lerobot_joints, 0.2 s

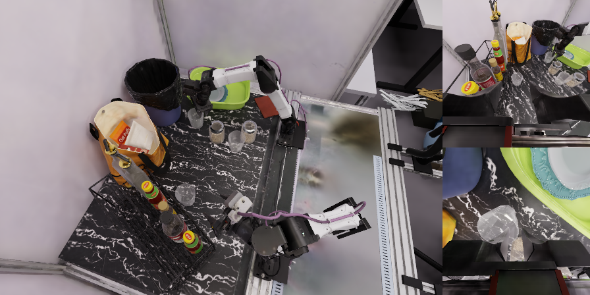R joints 11 123 104 -57 17 55, 450 -236 79, 29 -23 -93, -71 -70 -5, 29. L joints 33 32 54 -31 58 8, 213 281 344, 91 -41 -9, -41 -91 1, 69. Camera 142 451 972, 15 -49 -86, -96 -28 0
{"right_j1.pos": 11.3, "right_j2.pos": 122.9, "right_j3.pos": 103.7, "right_j4.pos": -56.9, "right_j5.pos": 16.7, "right_j6.pos": 55.3, "right_grip.pos": 34, "left_j1.pos": 33.4, "left_j2.pos": 32.1, "left_j3.pos": 53.7, "left_j4.pos": -31.3, "left_j5.pos": 57.6, "left_j6.pos": 7.8, "left_grip.pos": 80}

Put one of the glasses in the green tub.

{"right_j1.pos": 10.6, "right_j2.pos": 123.3, "right_j3.pos": 103.6, "right_j4.pos": -56.3, "right_j5.pos": 16.3, "right_j6.pos": 54.5, "right_grip.pos": 34, "left_j1.pos": 33.4, "left_j2.pos": 32.1, "left_j3.pos": 53.7, "left_j4.pos": -31.3, "left_j5.pos": 57.6, "left_j6.pos": 7.8, "left_grip.pos": 81}
